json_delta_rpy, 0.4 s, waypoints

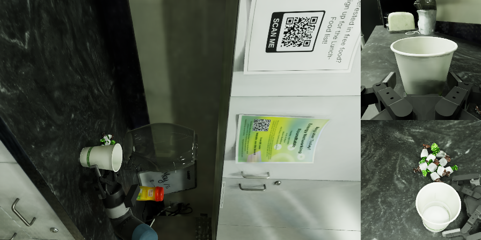R 546 -23 52, 51 84 -21, 85 -52 0, 85. Camera 185 573 369, 67 -74 -9, 6 -7 100

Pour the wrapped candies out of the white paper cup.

{"arm": {"position": {"x": -40.0, "y": -46.8, "z": 18.8}, "rotation": {"roll": -0.4, "pitch": -0.6, "yaw": 0.0}}}
